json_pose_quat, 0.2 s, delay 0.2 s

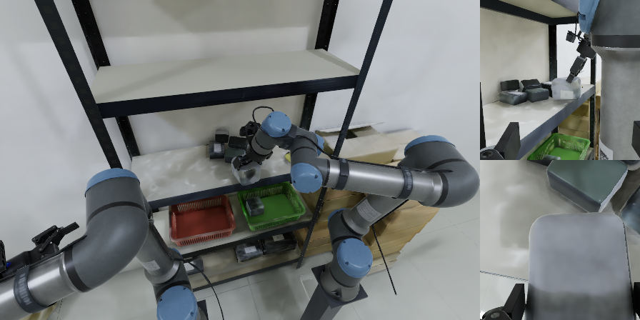R 376 -22 91, 45 13 -88, 20 -98 -4, 85. L 161 511 149, 41 -91 7, -91 -41 0, 88. Camera -303 205 729, 73 -21 -65, -27 -96 1
{"right": {"position": [0.376, -0.022, 0.091], "rotation": [0.045, -0.966, -0.091, -0.239], "gripper": 0.085}, "left": {"position": [0.161, 0.511, 0.149], "rotation": [0.400, 0.573, -0.369, 0.613], "gripper": 0.088}}

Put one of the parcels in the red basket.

{"right": {"position": [0.293, 0.016, 0.080], "rotation": [0.105, -0.980, -0.036, -0.167], "gripper": 0.046}, "left": {"rotation": [0.400, 0.572, -0.369, 0.614]}}
